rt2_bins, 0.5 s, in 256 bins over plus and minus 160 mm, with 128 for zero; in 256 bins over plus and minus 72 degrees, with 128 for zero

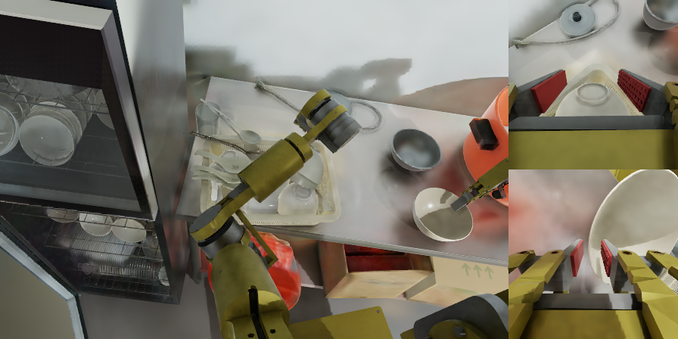R 394 -328 73, -7 28 -96, -24 93 29, 27. L 623 73 167, 41 -37 -83, -75 -66 -8, 73. Camera 38 465 939, 53 -20 -82, -20 -97 10

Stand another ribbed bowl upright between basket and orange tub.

0 129 121 156 128 128 128 145 125 133 105 127 126 128 40
